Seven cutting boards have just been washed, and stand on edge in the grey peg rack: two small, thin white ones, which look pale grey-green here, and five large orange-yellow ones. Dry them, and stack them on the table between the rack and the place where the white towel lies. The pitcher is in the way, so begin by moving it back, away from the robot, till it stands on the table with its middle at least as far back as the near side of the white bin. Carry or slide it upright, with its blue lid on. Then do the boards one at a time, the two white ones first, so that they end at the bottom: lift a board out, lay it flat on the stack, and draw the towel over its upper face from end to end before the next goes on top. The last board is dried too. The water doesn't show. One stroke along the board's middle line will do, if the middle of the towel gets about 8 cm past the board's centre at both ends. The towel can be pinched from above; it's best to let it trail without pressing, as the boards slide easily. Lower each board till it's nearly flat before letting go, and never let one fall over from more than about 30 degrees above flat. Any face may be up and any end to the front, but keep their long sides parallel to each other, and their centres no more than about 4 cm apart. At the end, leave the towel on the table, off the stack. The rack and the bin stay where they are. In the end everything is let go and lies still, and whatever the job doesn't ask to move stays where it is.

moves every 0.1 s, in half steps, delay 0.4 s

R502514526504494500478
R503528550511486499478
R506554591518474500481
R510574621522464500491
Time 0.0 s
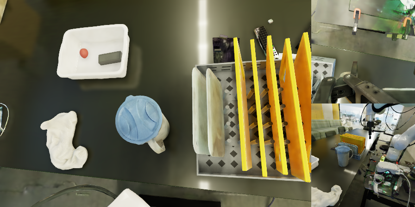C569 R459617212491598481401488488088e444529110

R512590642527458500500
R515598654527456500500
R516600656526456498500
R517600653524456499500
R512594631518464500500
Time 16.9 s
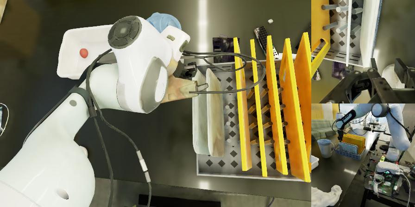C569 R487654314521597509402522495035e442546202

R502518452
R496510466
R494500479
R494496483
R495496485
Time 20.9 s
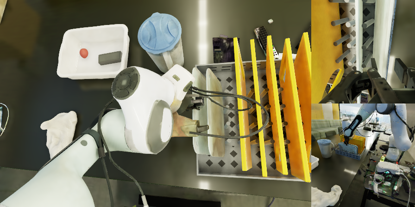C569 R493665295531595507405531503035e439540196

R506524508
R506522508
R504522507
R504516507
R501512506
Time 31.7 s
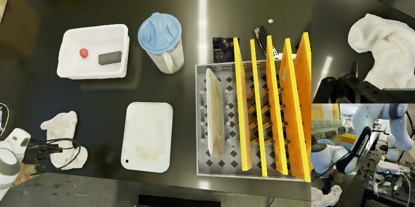C569 R341689258506600502406507466088e404551193

R487498497
R487496497
R489494496
R491496496
R494496496
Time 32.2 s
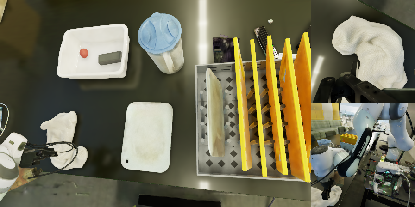C569 R335690254502600501407503463088e403552193

R497498499
hold
hold
hold
hold
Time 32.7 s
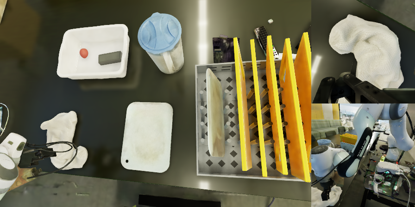C569 R334690254501600501407501462088e403552193

hold
hold
hold
R500528496500496500500
R499558494500492500500
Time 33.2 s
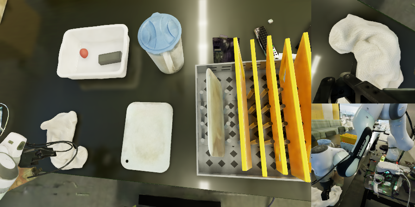C569 R334690254500600500408500462088e403552194

R497598490500484500500
R496628488500480500500
R496628493501482497500
R495618498501484497500
R493596508504490498500
R493580513505494497500
R495552516505496497460
R500534513504496496460
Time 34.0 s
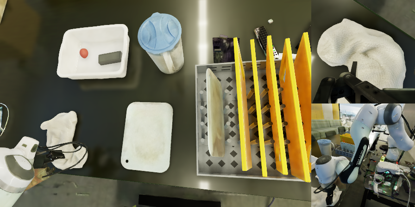C569 R334706251499600498411498455088e400560198

R503528510504496496460
R505528502504496496460
R507532496504496494460
R508536494502496495460
R513540491501498493460
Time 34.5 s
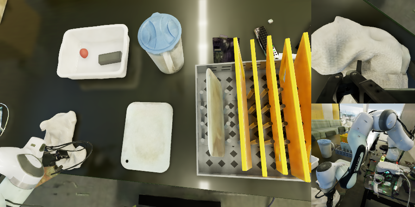C569 R332715252498600499412498453071e398567201

R513540491501498493460
R513540491501498493460
R513540491501498493460
R513540491501498493490
R514540493501498493490
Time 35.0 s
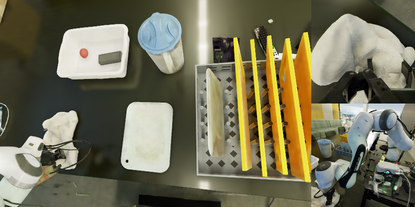C569 R331714253497600500412498452046e398567201

R514540493501498493490
R514540493501498493490
R514540493501498493490
R514540493501498493490
R514540493501498493490
R514540493501498493490
R514540493501498493490
R514540493501498493490
R514540493501498493490
R514540493501498493490
R520510495501500493490
R528480497501502493490
R539428502501508493490
R553378507501512493490
R565330509499518494490
R572300506499520494490
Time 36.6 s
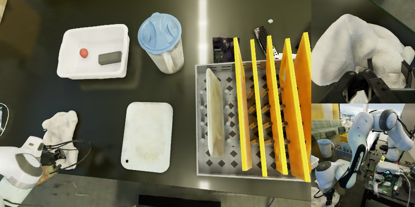C569 R331714253497600500412498452045e398566200

R587296508498520492490
R600304507496520493490
R624336523496522493490
R641364538497522495490
R657408557497520495490
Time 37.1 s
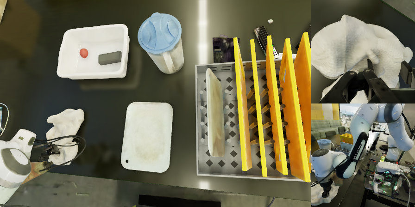C569 R336693259497600501409498459045e405555196

R668440570496520496490
R670468578496518496490
R665484582496518496490
R660492585496518496490
R654492590496516496490
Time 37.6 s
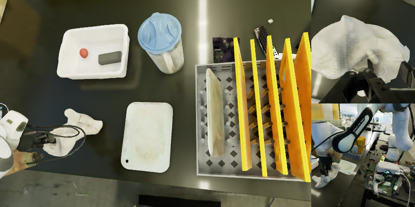C569 R356666270498600502404499471045e418539188

R648492597494516496490
R645496604495516498490
R646502606495518498490
R645506608495518498490
R644534589489518496490
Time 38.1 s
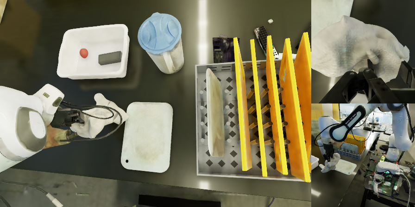C569 R387663288499600502401499483045e427539191

R643558569486520498490
R606600514479518497490
R570632466475516499490
R532646439472514498490
R507644429474512497490
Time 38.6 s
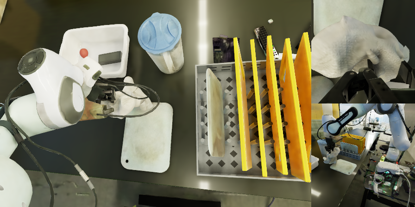C569 R416664306499600501400499495045e434545200

R499636431477510498490
R498630438480512497490
R493602425485512497490
R490580409489510496490
R488544387496508496490
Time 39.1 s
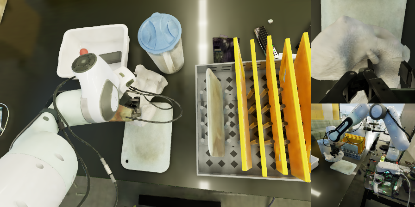C569 R428688300498599486400498503045e438555210

R488514369497508495490
R488492353500508496490
R488480340500506496490
R491478332500506496490
R492478329499506494490
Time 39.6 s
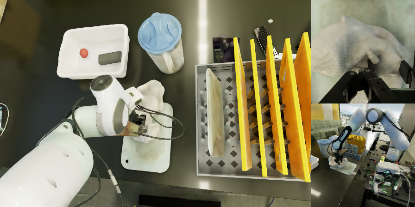C569 R427707285497597478400498506045e437561213

R493478331499506494490
R494478333500506496490
R493480335500506496490
R494480337500506496490
R496480354500506496490
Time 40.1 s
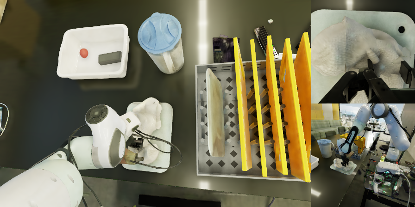C569 R424708262497597478400498506045e435551206

R497480369501506497490
R499480411503506496490
R501480445503506496490
R503482471503506496490
R501484484501506497490
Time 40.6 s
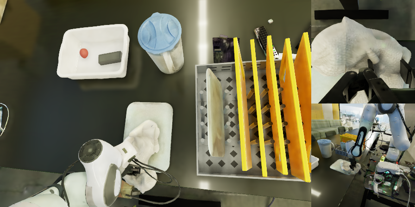C569 R422708236497597477400499506045e434543198

R501486488501506497490
R501488488501506497490
R501488488501506497490
R500490491
R500494496
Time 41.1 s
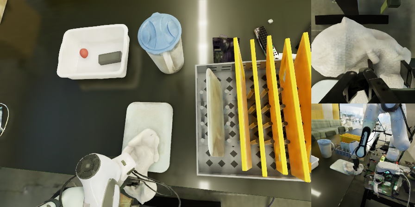C569 R422707228497597477400499506045e434540195

hold
hold
R504504503
R504504503
R504504503
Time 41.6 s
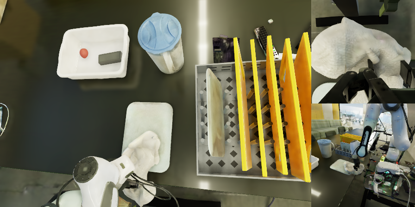C569 R421705227498597478400500509045e434538193

R501504502
R501504502
R499504503
R499504503
R499504503
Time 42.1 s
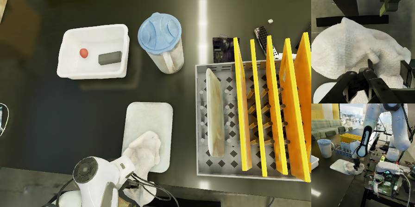C569 R422705227498597478400500510045e434538193

R499504503
R499504503
R499504503
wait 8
R490472507504498500490
R479444515509496500490
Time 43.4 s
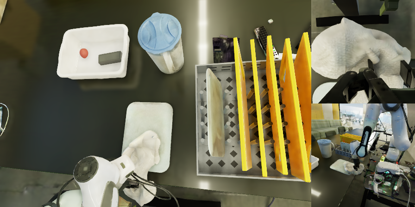C569 R422706227498597478400500510044e434538193

R461398529515494499490
R449356537521492498490
R436328542523494497490
R430316540522496495490
R422328546518498495490
R414346557516498496490
R402380577512500496490
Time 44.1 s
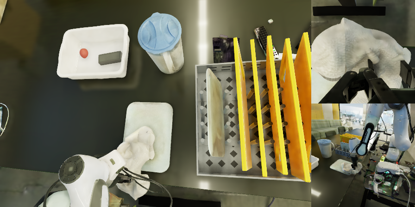C569 R415696235498599486400499505044e433534186

R391410594508500494490
R384446608502502495490
R376472619499504494490
R373494630495506494490
R371506635495506494490
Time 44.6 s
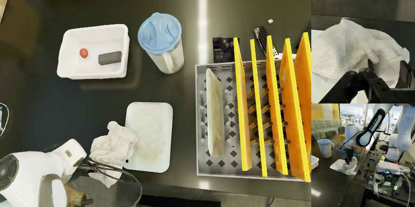C569 R397668248498600500400498500044e434526169

R368510639495506494490
R368508641495504494490
R366504642495504494490
R363502646495506494490
R358514635495506494490
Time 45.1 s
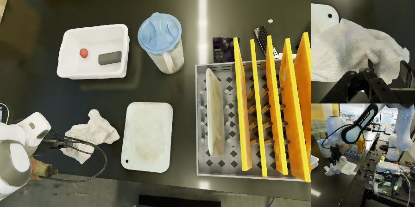C569 R374661269497600503400497499044e426532180

R352530624497506495490
R369570569498506496490
R384594523503508496490
R425612466501508497490
R456620426500508496490
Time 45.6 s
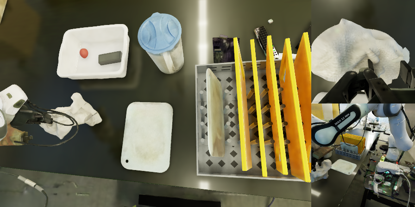C569 R349663290499600500400499498044e413550197

R479616419503506496490
R496608417503506496490
R507604425504506498490
R510602432504506498490
R512588444504506498490
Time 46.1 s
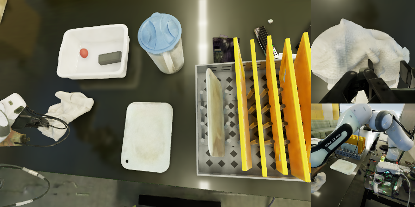C569 R330684287499600499400499499044e401568204

R511576456504506498490
R510542475504506498540
R509516491504506498540
R508494503504506498540
R508486507504506498536
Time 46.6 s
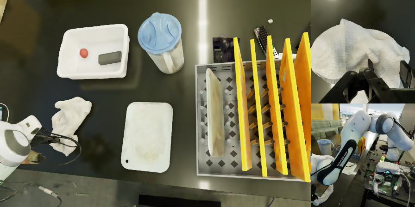C569 R329706272499600499400499499044e397572203

R507486505504506498527
R507486505504506498517
R506486504504504498508
R505486502
R505490497
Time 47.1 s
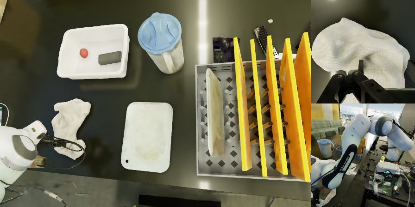C569 R329711270499600499400499499079e396574203

R504494496
R504498496
R503500496
hold
hold
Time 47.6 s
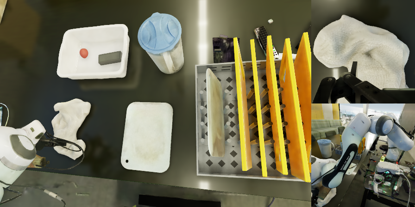C569 R329709271500600501400500501088e396573203

hold
hold
hold
hold
R501472502
